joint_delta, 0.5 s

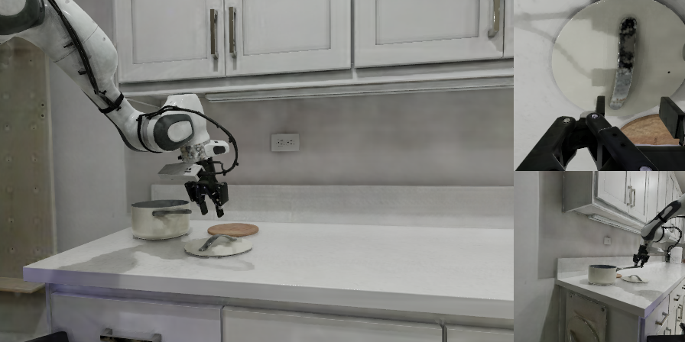R joints 12 -1 5 -131 3 149 -7, 569 174 110, 30 12 -95, -34 94 1, 55. Camera 108 -673 276, 59 80 -5, 80 -59 -1

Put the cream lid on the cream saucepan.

R508585498524456562562500
